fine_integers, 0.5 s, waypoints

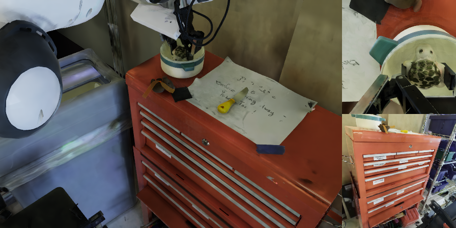R 746 268 45, 15 2 -99, -15 99 -1, 50. Camera 241 -267 532, 47 54 -70, 75 -66 0
74569,26768,4521,-2232,29813,62,5000

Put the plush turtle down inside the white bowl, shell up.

74945,26855,3432,-2215,29636,183,1007
